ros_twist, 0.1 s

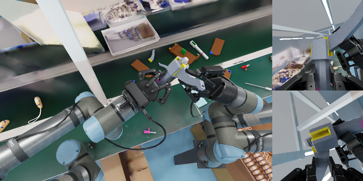R 158 -102 632, 11 89 45, -40 45 -80, 31. L 206 -70 573, 58 -81 9, -78 -58 -23, 32. Camera -80 39 1008, 46 1 -89, -1 -100 -2

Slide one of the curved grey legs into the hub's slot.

right_twist: {linear: {x: -0.001, y: 0.003, z: -0.006}, angular: {x: 0.00, y: 0.00, z: 0.00}}
right_gripper: {position: 0.000}
left_twist: {linear: {x: 0.000, y: 0.000, z: 0.000}, angular: {x: 0.00, y: 0.00, z: 0.00}}
left_gripper: {position: 0.000}
